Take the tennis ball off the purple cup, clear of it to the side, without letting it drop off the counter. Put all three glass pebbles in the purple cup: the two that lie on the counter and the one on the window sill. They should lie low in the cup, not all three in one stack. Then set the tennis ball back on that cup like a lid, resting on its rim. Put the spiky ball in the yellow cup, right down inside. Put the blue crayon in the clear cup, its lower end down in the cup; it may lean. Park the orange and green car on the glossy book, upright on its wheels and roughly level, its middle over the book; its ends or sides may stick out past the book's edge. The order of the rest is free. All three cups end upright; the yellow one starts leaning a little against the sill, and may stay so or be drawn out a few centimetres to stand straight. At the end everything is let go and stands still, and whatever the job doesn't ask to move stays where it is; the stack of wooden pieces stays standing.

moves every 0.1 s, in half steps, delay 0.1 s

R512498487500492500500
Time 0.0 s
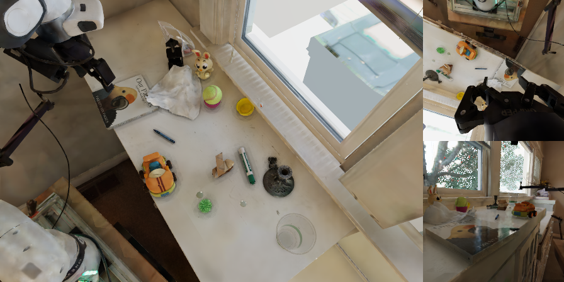C563 R428643362507600500415506552088e379578250

R523494475499484502500
R535504461499474502500
R542516452499466502500
R544528443499458502500
R542536442499452502500
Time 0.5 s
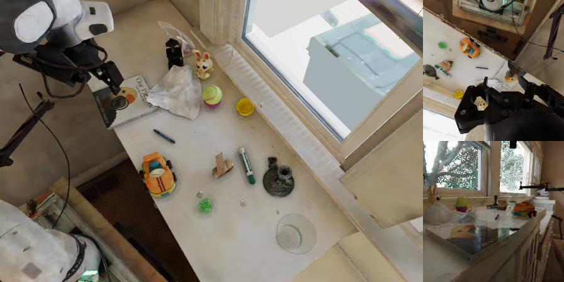C563 R433645358505600500408504540088e380579248

R545544441500450500500
R546550440501450498500
R547552438501452498500
R547554438503454500500
R547554438503456500500
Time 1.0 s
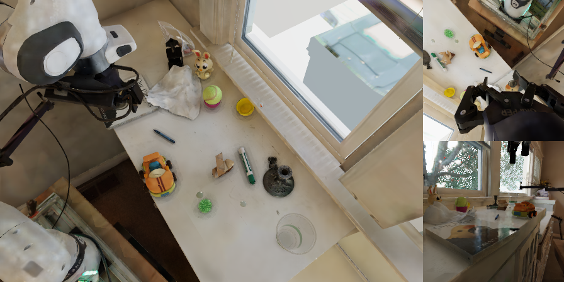C563 R442654348503600499401503512088e382580244

R549554439503456500500
R548554441503456500500
R545554441503454500500
R543550444503450500500
R539548449502446501500
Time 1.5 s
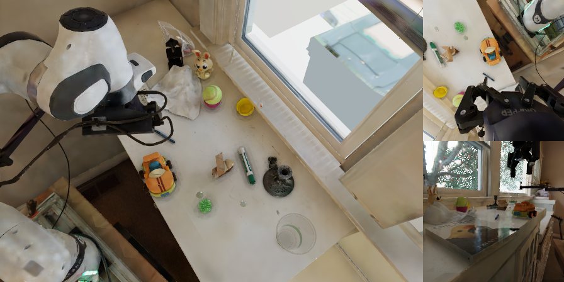C563 R452664337501600499401500485088e384581240

R537546453503452500500
R534544460503460500500
R524532470503472500500
R519530477504482498500
R516528482504488498500
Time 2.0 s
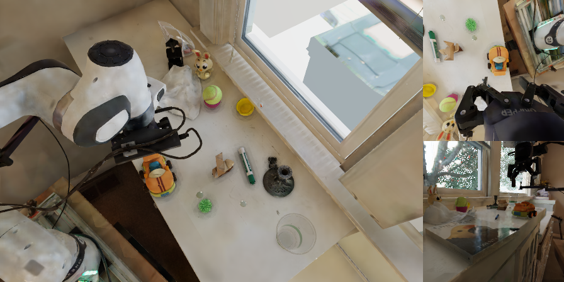C563 R457672330499600498407498464088e386581238

R516528484502492497500
R514524483502494497500
R515520486
R514520488
R513520492
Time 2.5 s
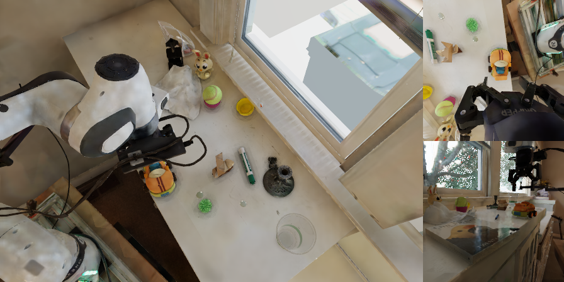C563 R459677328499600499407499462088e386581238

R513520492
R512520494
R512516494
R512510494
R512504494
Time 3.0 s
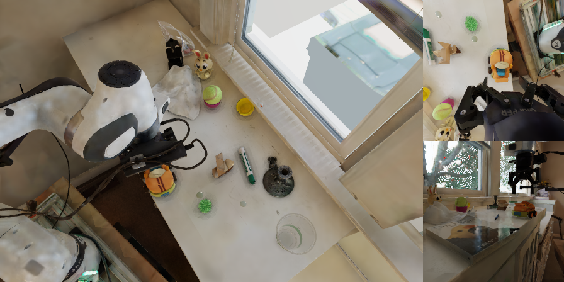C563 R459680328499600499407499462088e387581238

R512502494
R512502494
R509502494
R505500496
R502500497
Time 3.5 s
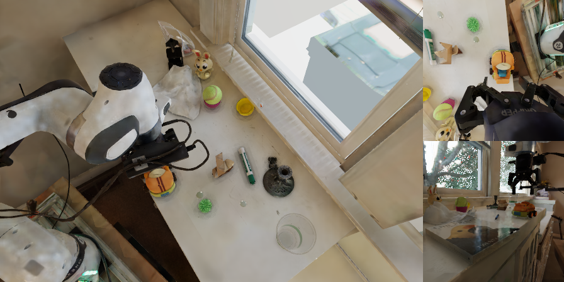C563 R460680327500600499408500461088e387581238

hold
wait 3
R491520499
R486538499
R484538498
R487542498
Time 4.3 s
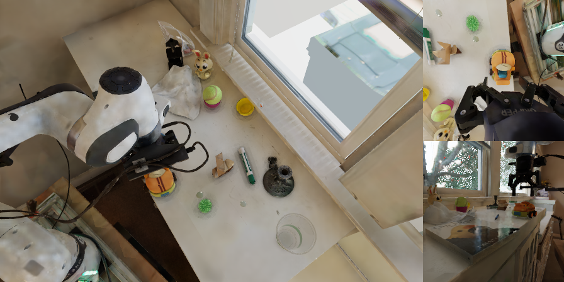C563 R459684327500600500408500460088e387581238

R494540498
R498540499
R500538500
R500532500
R502528501
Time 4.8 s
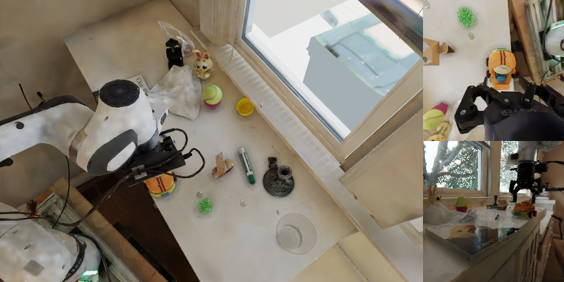C563 R458690327500600501409501459088e388580239

R504524501
R504524501
R504524501
R504520501
R504514501
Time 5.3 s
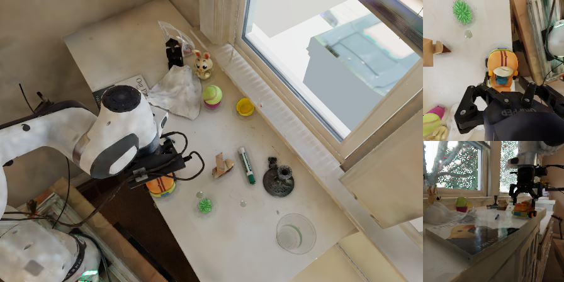C563 R457694327500600501409501459088e389580241

R506510499
R506506499
R504504501
R504504501
R503502502
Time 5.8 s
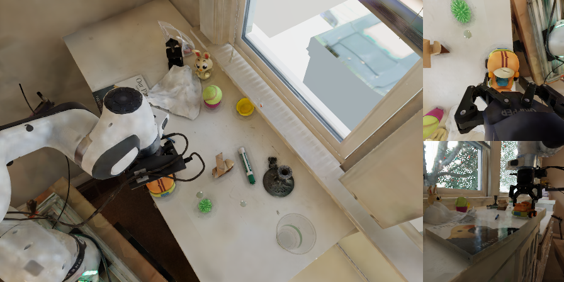C563 R458695327500600500408500460088e389579242

hold
hold
R503496502
R502496501
R502496501
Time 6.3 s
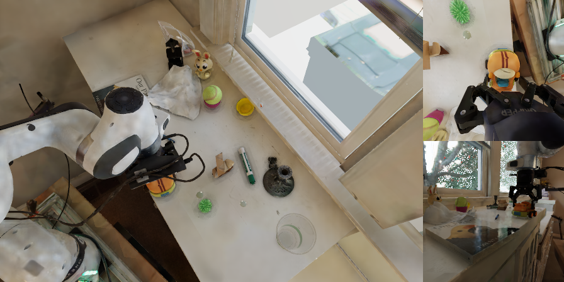C563 R458695327500600500408500461088e390579243

hold
hold
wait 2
R498500499499498502460
R498500499499498502460
R498500499500498500460
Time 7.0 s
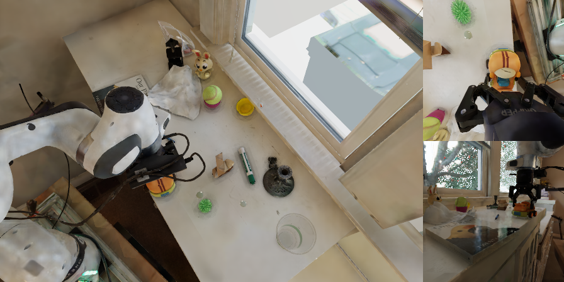C563 R458695327501600500408501461074e390579243

R497500500500498500460
R497500500500498500460
R496500499500498500460
R496478499500498500460
R496454499
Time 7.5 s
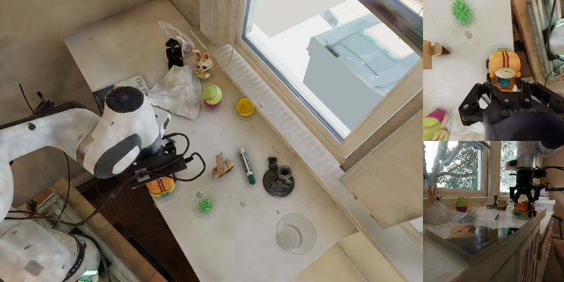C563 R458695327501600500408500461066e390579242

R491436513
R485424528
R470434552
R456448572
R446462585
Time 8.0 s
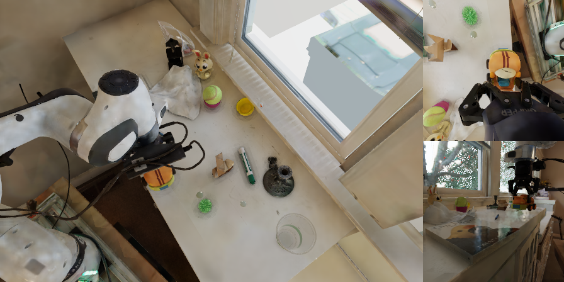C563 R457685332502600499409502459066e390579241

R443472589502504504490
R446478592501504506490
R449480591501506506490
R451482593498506506490
R451482593498506506490
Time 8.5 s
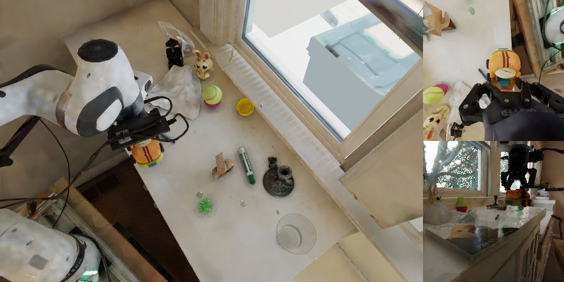C563 R448681347503600500409503459066e392578246

R451482595498504506490
R451482595501504506490
R449482594501504506490
R449480594500506507490
R449480594498506506490
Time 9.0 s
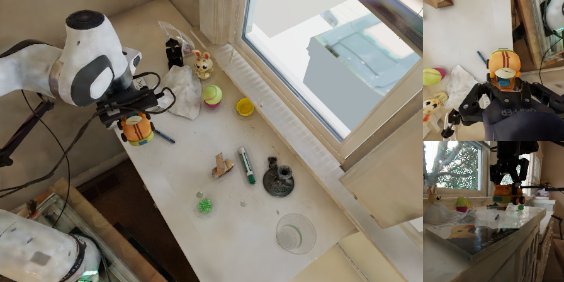C563 R440678363503600500409503458066e396575256

R449482594498504506490
R448484596498504506490
R445486596500504507490
R445488596500506507490
R445492596500506507490
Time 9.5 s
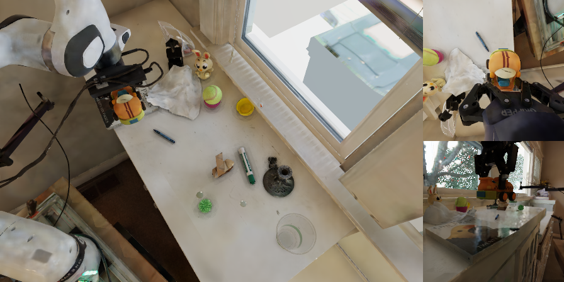C563 R432675378503600500409503458066e398574268

R447502595498506506490
R447510595498504506490
R455538576497504508490
R466556557499504509490
R478556538500506507490
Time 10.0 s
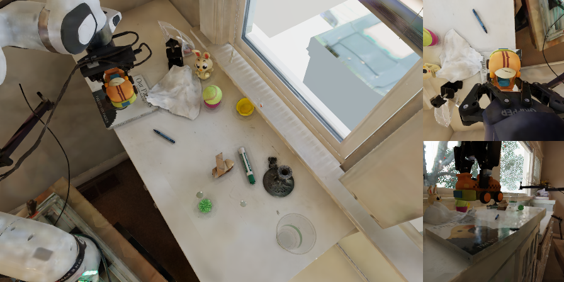C563 R425677392503600499409502458066e400575279

R485554528503506507490
R486546522504506505490
R486538519505504506490
R485534514505504506490
R485530511505504506490
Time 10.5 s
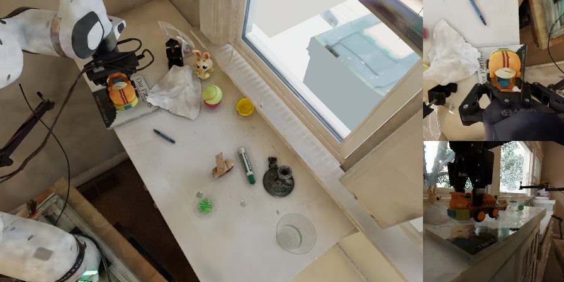C563 R425686394502600497409501459066e401576286

R484528508506504505490
R485526507506504505490
R485526504505504504490
R485526504504504505490
R486522505504504505490
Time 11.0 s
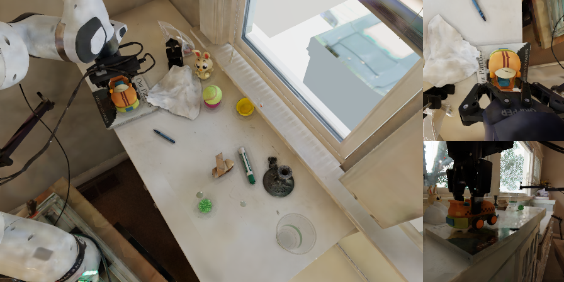C563 R425690395502600497409501458066e402577288

R486516505505506504490
R486510505506506505490
R488508503506504505490
R488506503506504505490
R488506503505504504490
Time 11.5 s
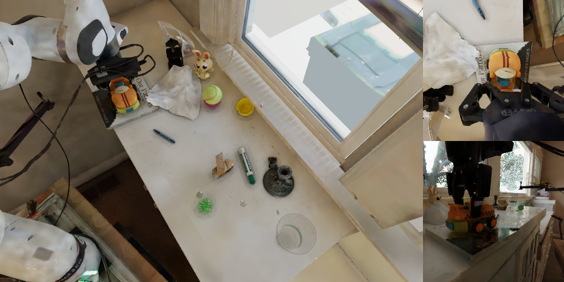C563 R424691395502600498409501459066e402577289

R489504502505504504490
R493502500
R495500496
R497500493
R499500492
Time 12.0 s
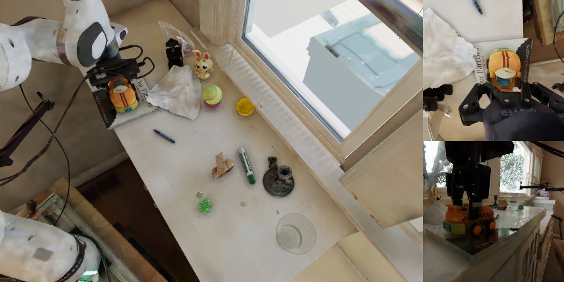C563 R423692396500600500408500461066e402577289

R497500493
R498500496
hold
hold
hold
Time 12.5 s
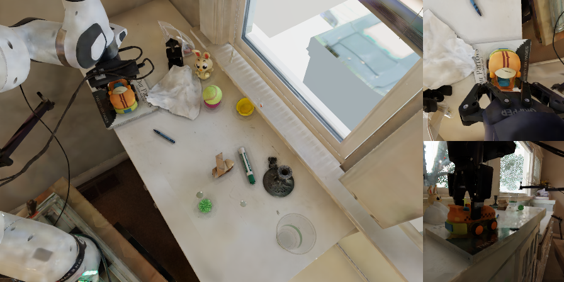C563 R423692395500600500408500461066e402577288

hold
R500500500500500500522
R500500500500500500522
R500502500500500500522
R502500501500500500515
R503472502500500500506
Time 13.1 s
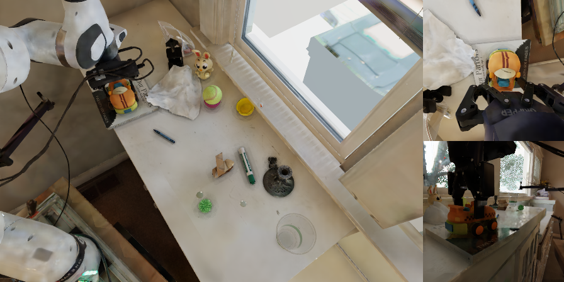C563 R423692395500600500408500460088e401577288

R503446502
R509422494494492495500
R515404486487484491500
R531416471482478487500
R550434457482474484500
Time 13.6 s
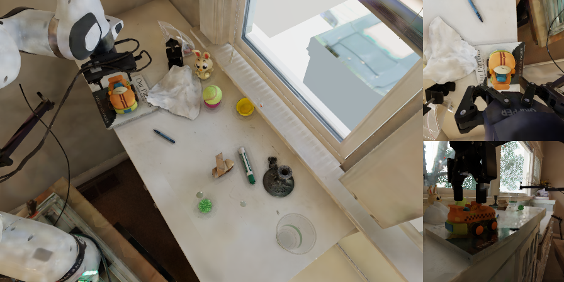C563 R423681394502600498410501457087e400576284

R565460448477468481500
R570476444472462477500
R575484441470458476500
R576488439469456475500
R578490436469458475500
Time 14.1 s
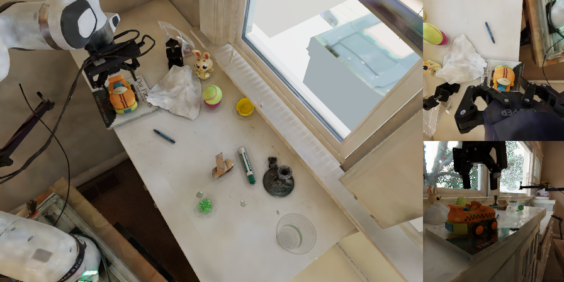C563 R433677384516598486420504440087e400575281

R580490430470458476500
R579496429470458476500
R576498429469456475500
R569506431472460477500
R564510435474464478500
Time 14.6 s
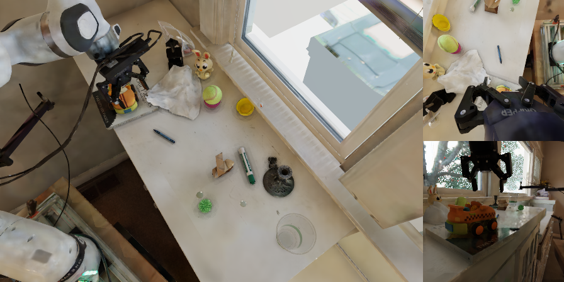C563 R445678373534591476437503422087e399575279

R562522438482474484500
R557528448488482489500
R550526462495488494500
R542528473498490496500
R536524481500490497500
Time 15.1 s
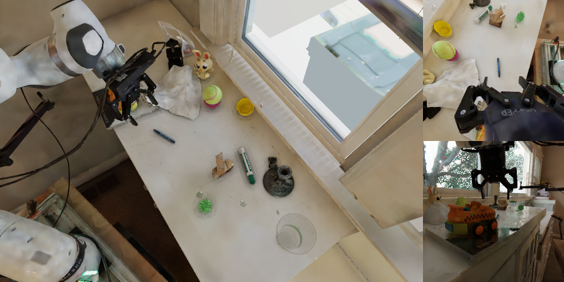C563 R452685363540587472443500418087e399575277

R531522488500492497500
R529518491500492497500
R526514494500492497500
R527514497500492497500
R526514499500492497500
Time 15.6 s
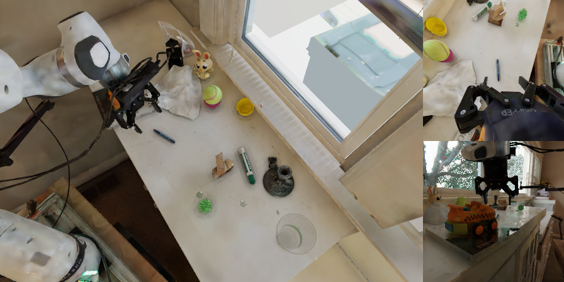C563 R453689361540587472444500417087e400575277

R527514500500494497500
R527514500498494496500
R525510503498494496500
R524506505498494496500
R521504508498494496500
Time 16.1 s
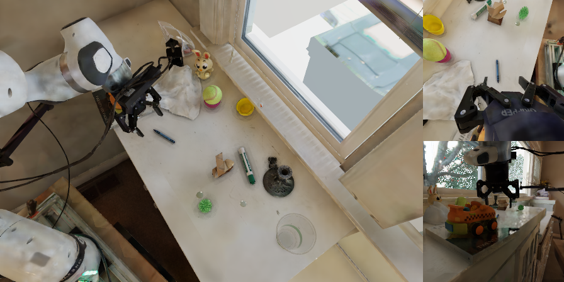C563 R454692359540587472445499417087e400575277

R523502509500494497500
R523502509500494497500
R521500508500494497500
R518502506
R511500505
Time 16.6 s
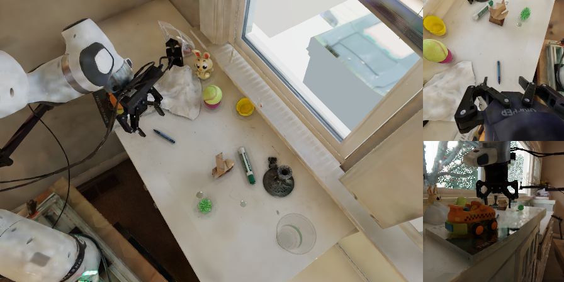C563 R456692360542587473446500416087e400575277

R506500505
R502498504
R501496506
R499496504
R499496504
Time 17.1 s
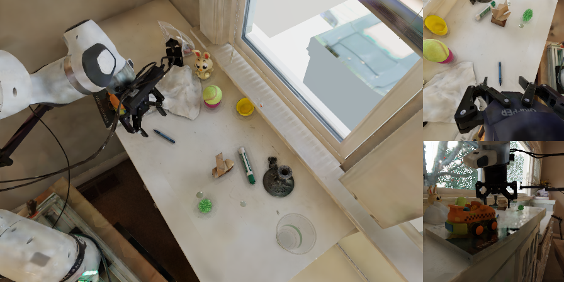C563 R457692360542587474447500415087e400575278

hold
hold
hold
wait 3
R500514497498502499460
R498528496498502499460
